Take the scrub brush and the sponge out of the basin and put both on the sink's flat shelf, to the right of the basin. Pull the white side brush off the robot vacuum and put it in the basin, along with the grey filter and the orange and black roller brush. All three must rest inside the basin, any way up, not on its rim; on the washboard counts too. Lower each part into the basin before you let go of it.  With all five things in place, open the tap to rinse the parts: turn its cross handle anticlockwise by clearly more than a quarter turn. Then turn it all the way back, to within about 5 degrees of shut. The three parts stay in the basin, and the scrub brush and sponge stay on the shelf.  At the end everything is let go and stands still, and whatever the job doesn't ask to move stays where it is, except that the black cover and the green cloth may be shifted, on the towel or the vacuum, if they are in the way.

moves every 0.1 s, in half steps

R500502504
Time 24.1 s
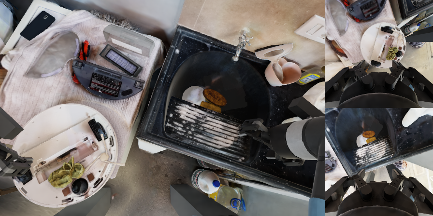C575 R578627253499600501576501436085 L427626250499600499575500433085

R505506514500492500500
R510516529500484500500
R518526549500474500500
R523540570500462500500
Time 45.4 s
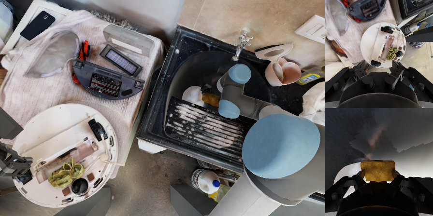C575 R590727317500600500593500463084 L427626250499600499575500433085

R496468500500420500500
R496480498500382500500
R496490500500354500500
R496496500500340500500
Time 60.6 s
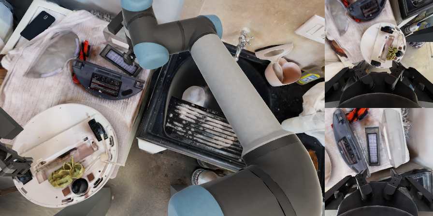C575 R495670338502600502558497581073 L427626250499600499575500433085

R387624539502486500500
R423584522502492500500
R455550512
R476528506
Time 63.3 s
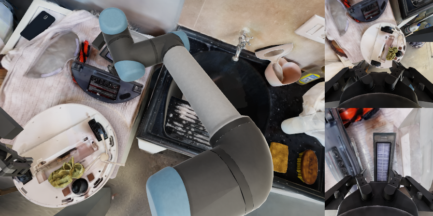C575 R482690337502600503555496584073 L427626250499600499575500433085

R507496517
R508498519
R509502517
R509506515
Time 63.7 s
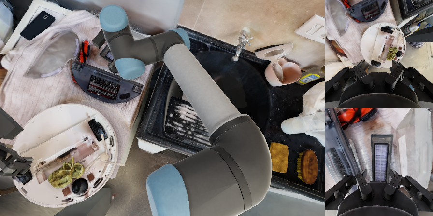C575 R482690339502600503554496584073 L427626250499600499575500433085

R507510512
R507514508
R506516506
R504516504
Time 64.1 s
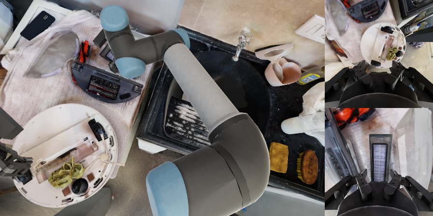C575 R482691340502600503554496584073 L427626250499600499575500433085

R504514504
R504514502
R504514502
R504512502
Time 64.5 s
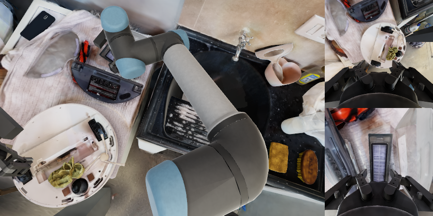C575 R482692340502600504554496584073 L427626250499600499575500433085

R506512500
R506512500
R506514500
R506514500
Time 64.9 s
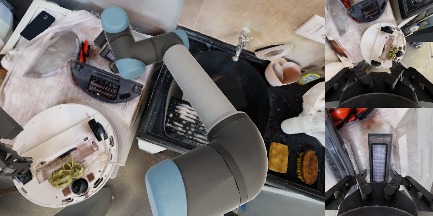C575 R482693340502600504554496584073 L427626250499600499575500433085

R506514500
R506514498
R506514498
R506514498
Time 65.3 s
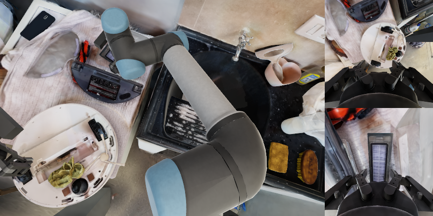C575 R482694341502600504554496584073 L427626250499600499575500433085

R506514498
R506514498
R506512498
R506510498
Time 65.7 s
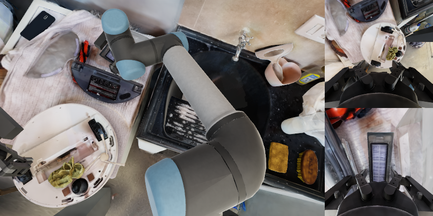C575 R482695341502600504554496584073 L427626250499600499575500433085

R506508498
R506506498
R506506498
R504504500
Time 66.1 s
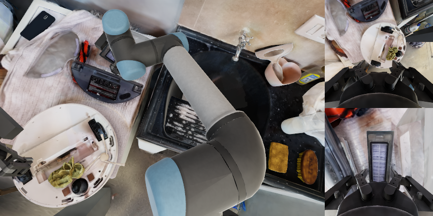C575 R483695340502600503554496584073 L427626250499600499575500433085

hold
hold
hold
hold
hold
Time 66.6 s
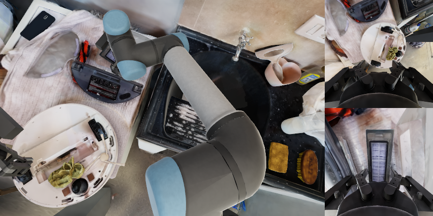C575 R483696340502600503555496584073 L427626250499600499575500433085

R498498500500500500460
R498498500500500500460
R498498500500500500460
hold
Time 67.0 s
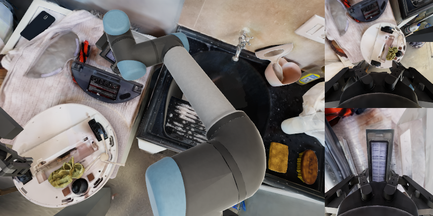C575 R483696340502600503555496584060 L427626250499600499575500433085

R498496500500500500460
R498498500500500500460
R498458500500500500460
R498420500500500500460
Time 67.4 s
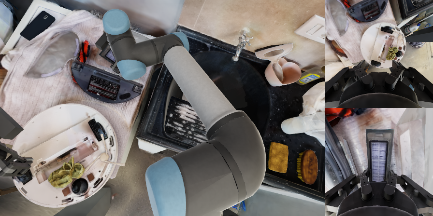C575 R483695340502600503555497584057 L427626250499600499575500433085

R514388495
R527364492500498502490
R557364482502494502490
R584372473502490502490
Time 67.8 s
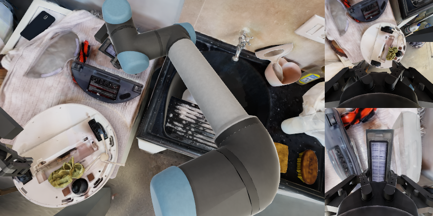C575 R486682339502600502554497584057 L427626250499600499575500433085

R606382466502488500490
R619392461500486500490
R596420469500488500490
R568446477500492500490
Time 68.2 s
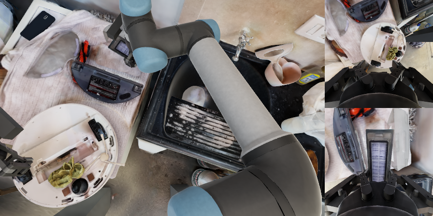C575 R498669335502600503549497587057 L427626250499600499575500433085

R541468485
R521482492
R512488495
R506492498
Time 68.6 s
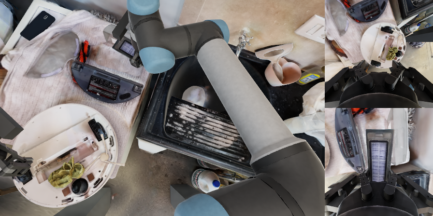C575 R501667334502600503548497588057 L427626250499600499575500433085

R504494498
R502496498
hold
hold
